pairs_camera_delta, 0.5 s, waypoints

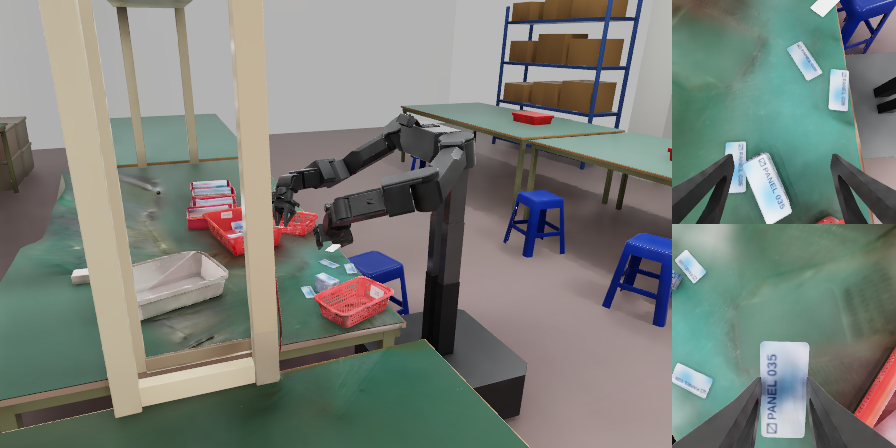R -209 0 1949, -12 96 -25, -91 0 42, 34. L -19 72 1708, -16 56 82, 96 -9 25, 75. Camera 807, 0 -94 -34

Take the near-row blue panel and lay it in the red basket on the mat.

R: position x=+61 y=+25 z=-75 rotation rx=-5.5 ry=-18.6 rz=-0.1 grip=-10 | L: position x=-64 y=-30 z=+25 rotation rx=+10.3 ry=+7.7 rz=+4.9 grip=+1
